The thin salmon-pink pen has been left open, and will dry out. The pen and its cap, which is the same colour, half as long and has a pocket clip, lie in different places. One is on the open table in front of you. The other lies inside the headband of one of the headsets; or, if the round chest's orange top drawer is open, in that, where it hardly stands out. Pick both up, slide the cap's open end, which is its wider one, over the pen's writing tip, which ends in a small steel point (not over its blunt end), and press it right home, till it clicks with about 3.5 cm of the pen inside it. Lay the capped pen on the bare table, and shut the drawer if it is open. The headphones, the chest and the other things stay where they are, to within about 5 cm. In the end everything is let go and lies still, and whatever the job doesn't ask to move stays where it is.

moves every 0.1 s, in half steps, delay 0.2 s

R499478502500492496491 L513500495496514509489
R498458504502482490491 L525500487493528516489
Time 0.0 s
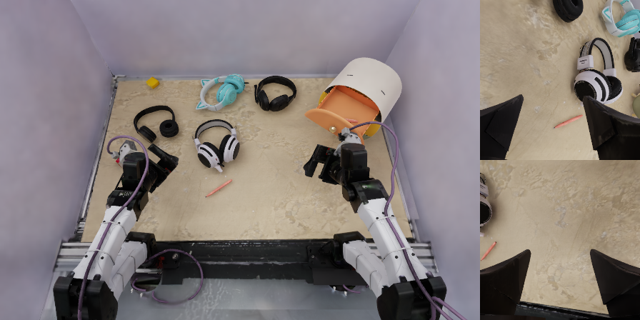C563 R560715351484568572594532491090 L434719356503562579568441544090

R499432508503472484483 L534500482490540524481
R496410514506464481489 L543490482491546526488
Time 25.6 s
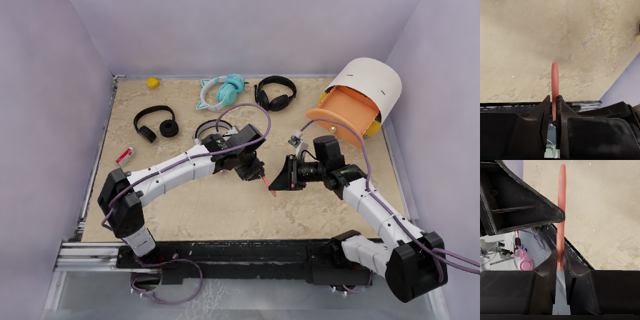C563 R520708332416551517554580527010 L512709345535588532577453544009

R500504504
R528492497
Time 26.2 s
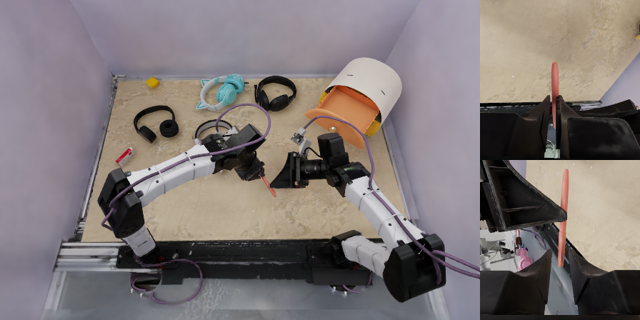C563 R523704334415549519553580529026 L512709345535588532577453544009

R563492486510528476500 L503572484492520534492
R568496504515536471500 L501584478491524540492
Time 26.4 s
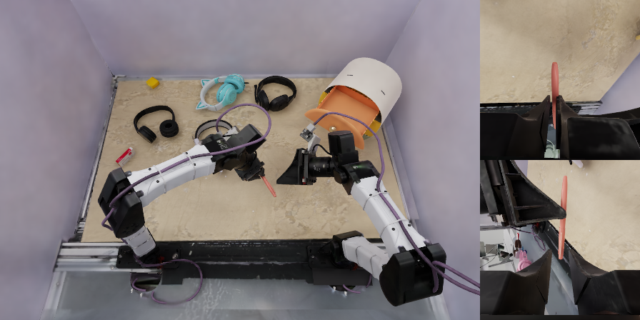C563 R527701334416549522554579530026 L512710345534588532578455543009

R570506520514542467500 L495584476492526542492
R570514531513546464500 L493580477492526542492
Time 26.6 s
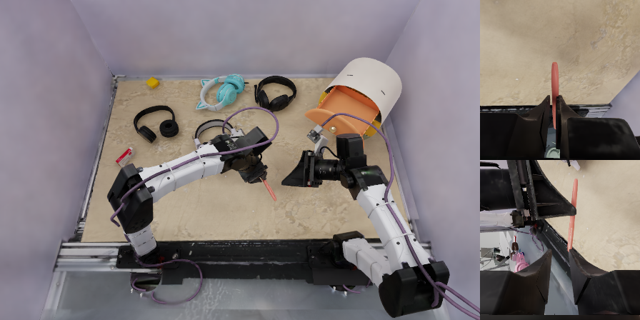C563 R532697333420550532559574532026 L514718344526593527585464540009

R572518536515550465494 L489578480491528544492
R572514540517552466494 L487580481491528546492
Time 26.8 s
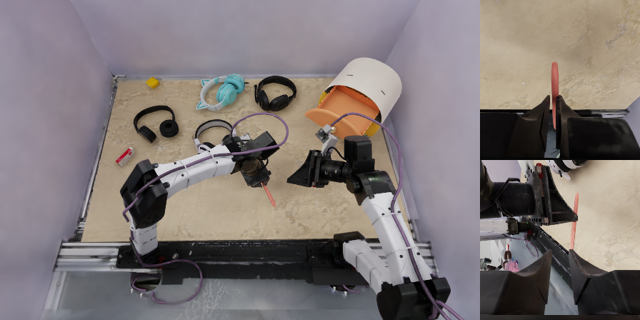C563 R536697335426552542566569530026 L515724342519595523590474535009

R575512544519554467491 L483578484491526544492
R578512547518556469495 L479576484492524542492
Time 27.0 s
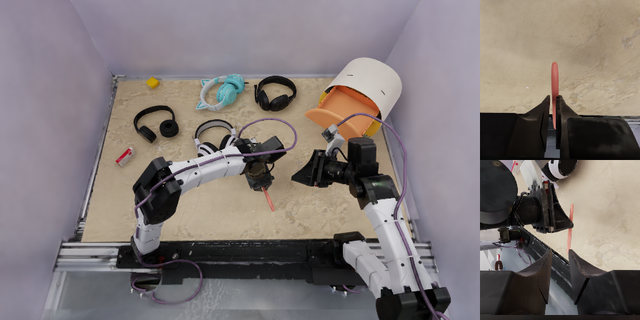C563 R538696336431554549571564529023 L516729342514597520593481530009

R578510552520558469492 L474562489495516531492
R580510552520558469495 L475550493497510521492
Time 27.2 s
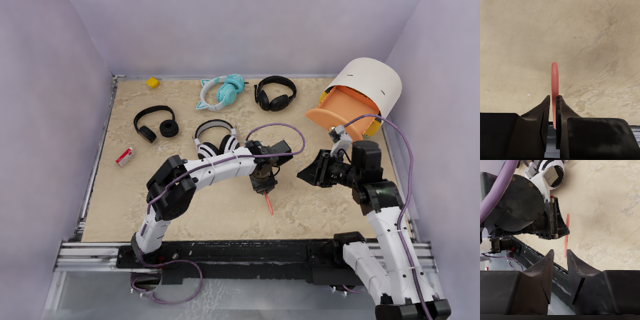C563 R542695338440554559578557527018 L517736341506598518596490525009

R580510552522558470494 L477534497500504511492
R579512550522558470500 L479530497500502509492
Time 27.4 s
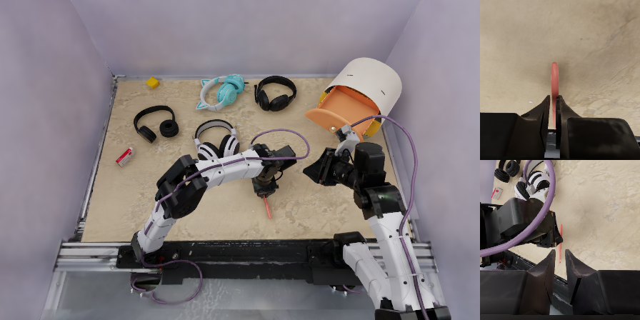C563 R548694342453553571585548520012 L516742340499599516598497520009

R580514551524560471500 L480528496499502508492
R582514551524560471500 L482522496499502508492
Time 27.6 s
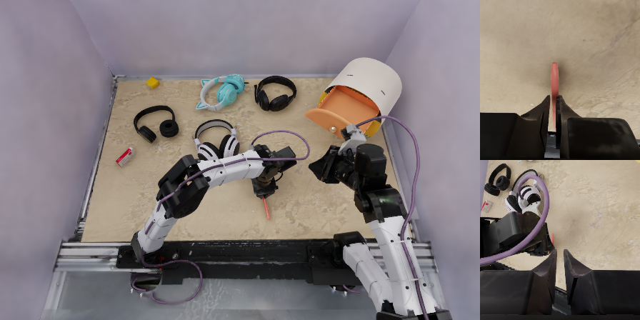C563 R552693345463551578590541515008 L516743340499599516598498520009

R583510554527562473493 L484518497499500506492
R585506555529562473493 L482518496499500508492
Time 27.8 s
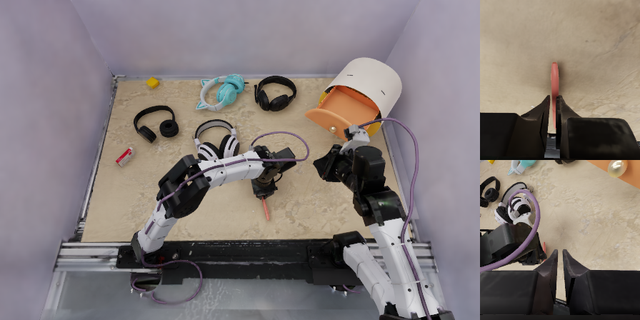C563 R554693347471549582593536510008 L516743340499599516598498519009

R585502555531562474500 L482516496499500508492
R582500551530560476500 L480516496499500508492
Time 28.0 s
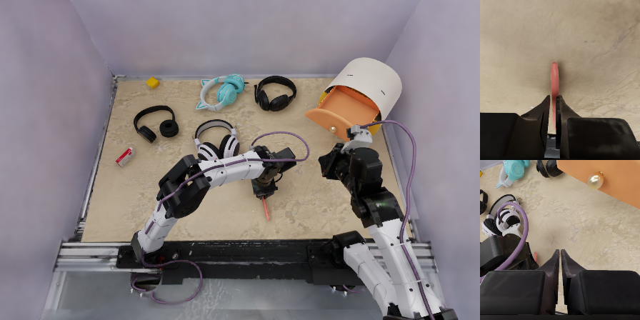C563 R559694352486544589596528501000 L516743340499599516598498519009

R569498541524550480500 L482514496499500508492
R560504537518540484500 L486510498
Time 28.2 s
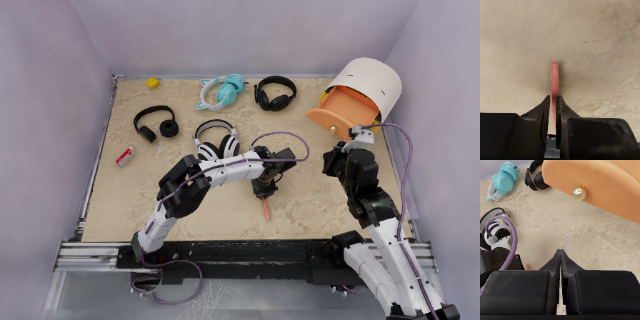C563 R564693355498538592597524492000 L515744340498599516598499519009

R554508532512532488500 L493504501
R549514528507528488500 L496504500
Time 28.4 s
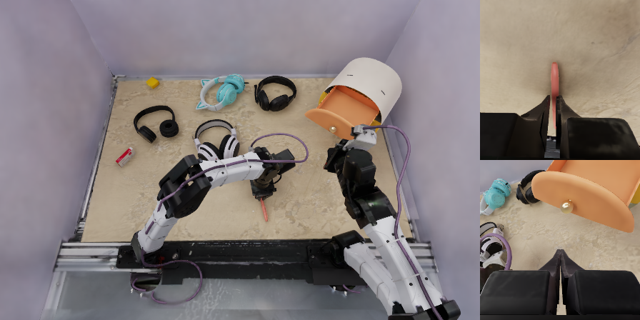C563 R566692358506533594597521486000 L515745339497599515598500519009

R547516523504524491500 L496504500
R542518518504522491500 L496504498
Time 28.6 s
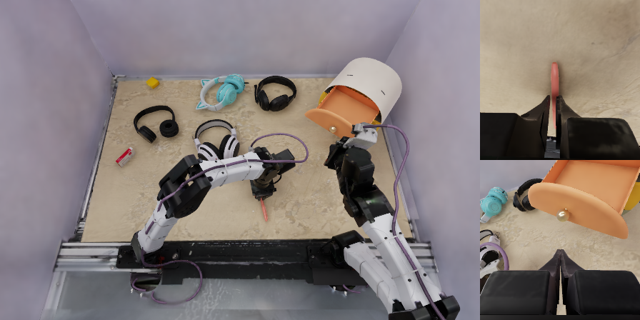C563 R567691360508531595597520485000 L515745340497599516598500519009

R539520515503520493500 L496504498
R536522513503518493500 L496504498
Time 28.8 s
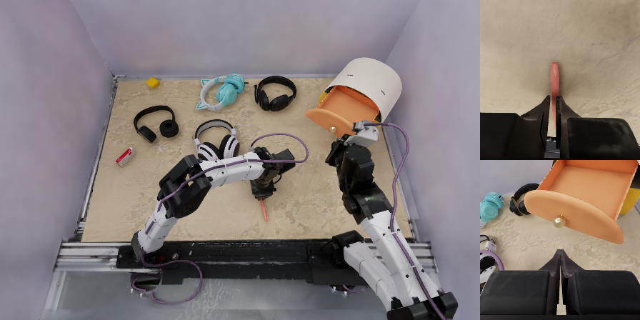C563 R570691363512529595596519482000 L514745340497599516598500519009

R536524513501520494500 L496502498
R535524511501518494500 L496502498
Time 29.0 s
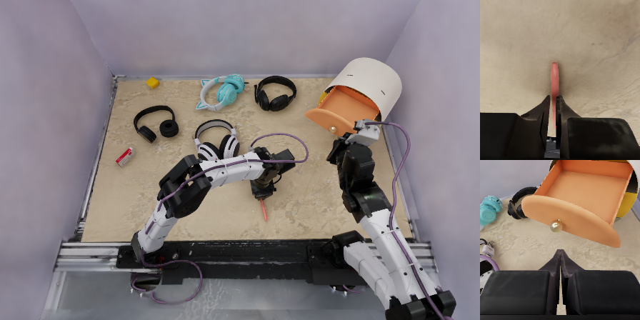C563 R570690364513528595596519481000 L514745340497599516598500519009

R529524504500516496500 L499502497
R527522499500516496500 L499502497
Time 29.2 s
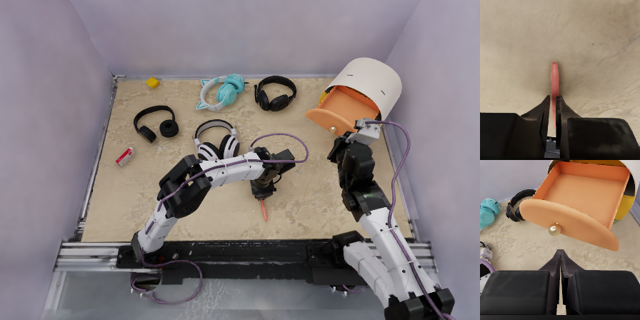C563 R571691365514527595596518480000 L514745340497599516598500519009

R524524495499514497500
R524524495497514497500
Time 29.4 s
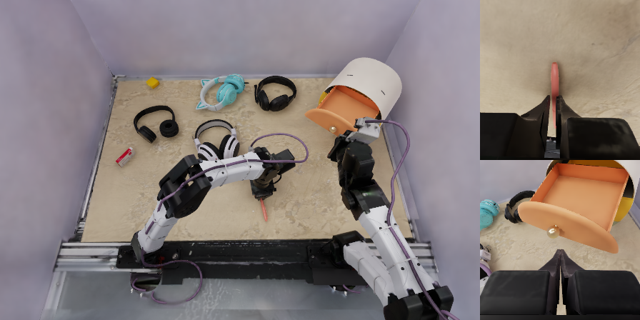C563 R572690366515526595596518480000 L514745340497599516598500519009

R524526495497516497500
R522522494497514497500
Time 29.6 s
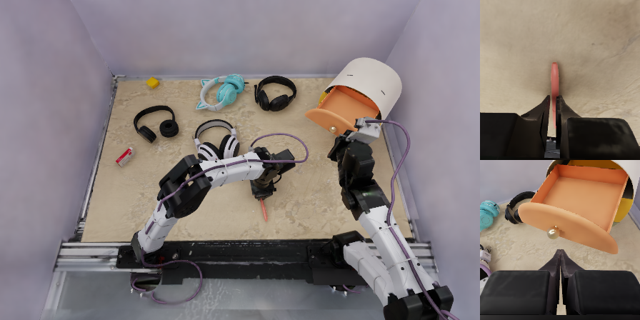C563 R572691366516526595596518479000 L514745340497599516598500519009

R517512496498510499500
R512502499500506500500
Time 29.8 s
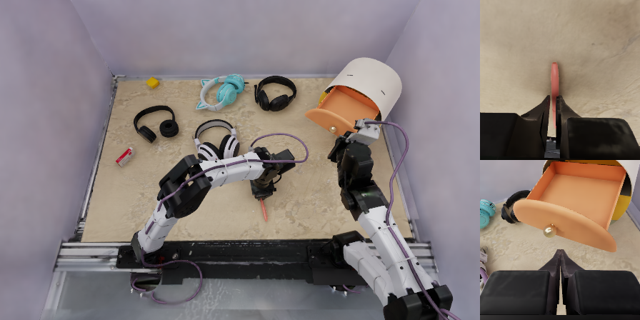C563 R573693365518527595596516477000 L514745340497599516598500519009

R504498500
hold
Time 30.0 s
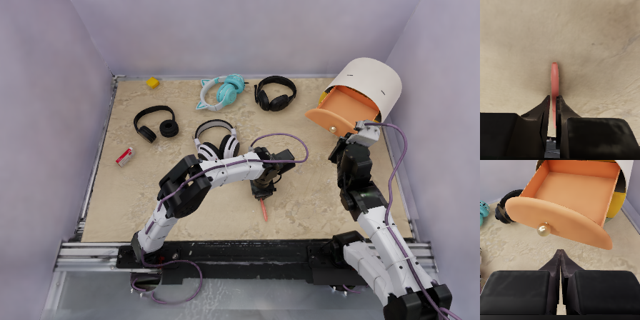C563 R574694365521527594595515474000 L514745340497599516598500519009

hold
hold
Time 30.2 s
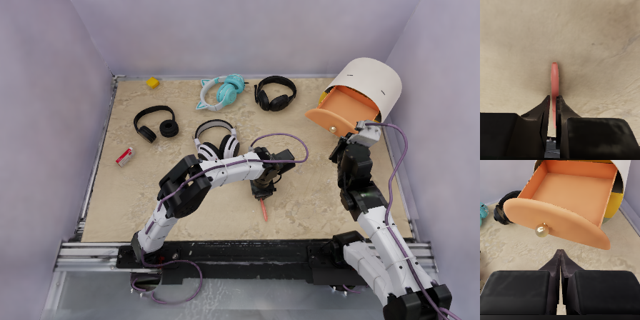C563 R575694365522527594595515473000 L514745340497599516598500519009

hold
R515500522 L498502499500500500522
R531500544 L498502499500500500522
R544500565 L498500499500500500519
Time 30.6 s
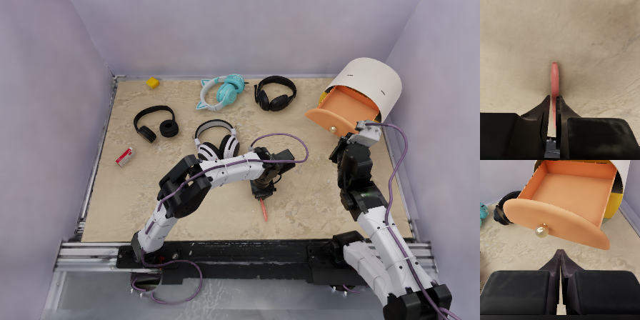C563 R575694365522527594595515473000 L514745340497599516598500519009

R541496577500492500500 L511500500
R532476582506486501500 L513470501501500494500
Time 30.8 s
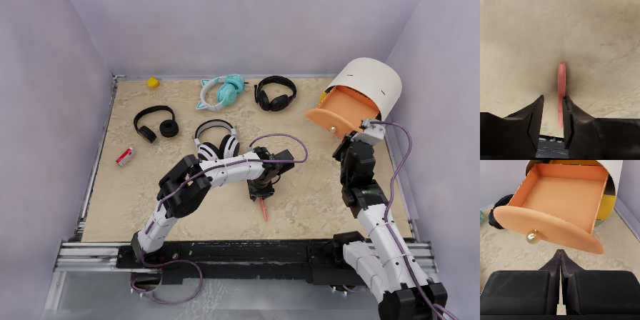C563 R580695368526528592594516468000 L512745339493599515598504519028

R532456586513486499500 L513440501501500494500
R527448582516486498500 L516412503501500492500
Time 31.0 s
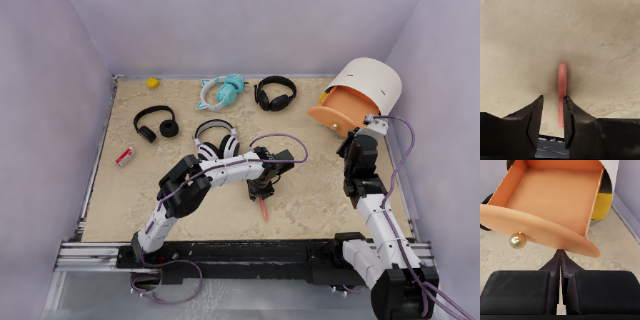C563 R585700372527534590593515466000 L512745339493599515598504519028

R524446576517486496500 L518384504502500490500
R520448570515486496500 L520372504503500488500
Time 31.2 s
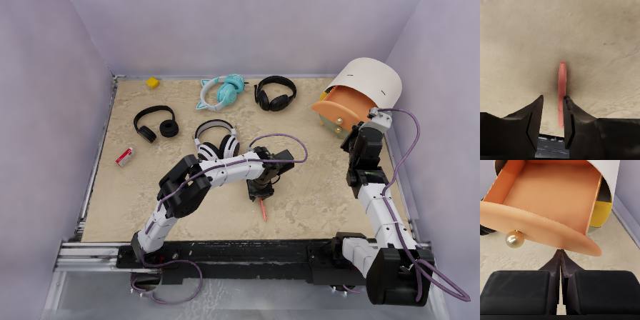C563 R589701378527535590593515466000 L512744339492599515598505519028

R508452552513486495500 L513394501502500490500
R512456553513488495500 L508420497502500490500
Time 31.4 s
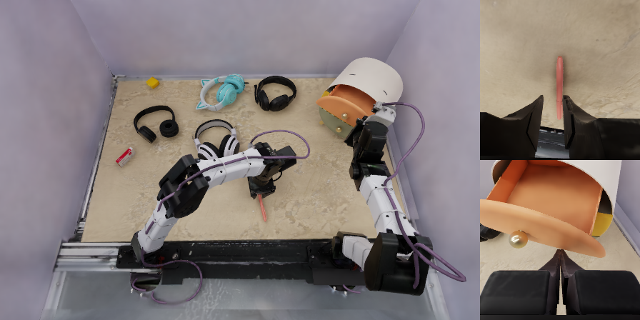C563 R592700382527534590593516467000 L513739340492599515598505519028

R513458554513488495500 L506442496501500492500
R521458557511490496500 L510450498503500488500
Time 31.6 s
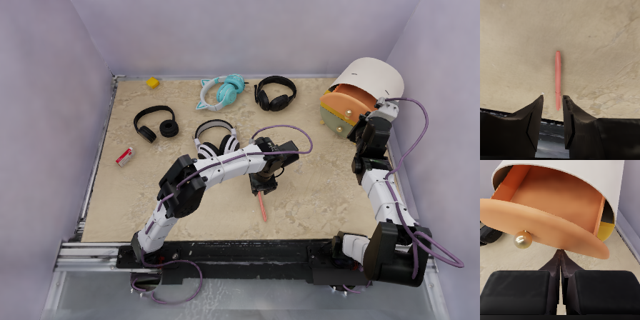C563 R594700385526533591593516468000 L513734340492599515598505519028

R516458548511492496500 L515448500504500486500
R510458542511492496500 L521450503505500485500
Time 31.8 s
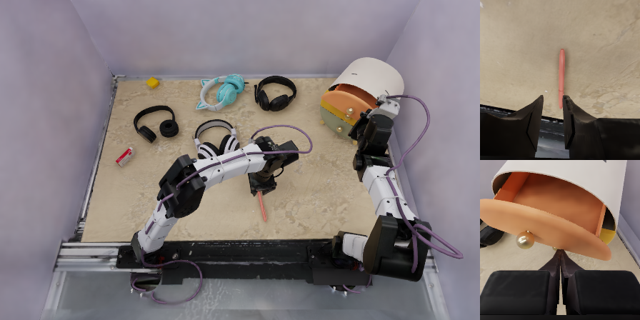C563 R596700389525533591593517468000 L512733339490599513598508518028

R507460538511492494500 L520452504505500485500
R508460536511492494500 L517458501504500486500
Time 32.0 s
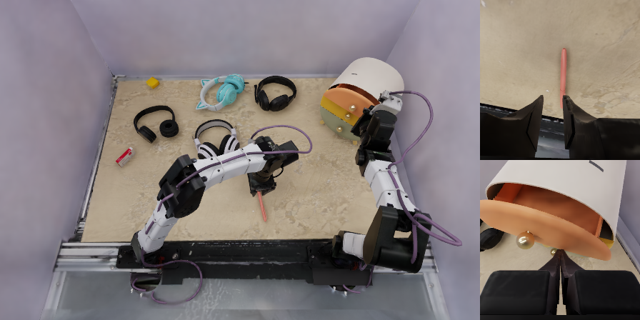C563 R597700391525533591593517468000 L512733339490599514598508518028

R508462536511492496500 L512470499502500490500
R506462531509492495500 L506486496
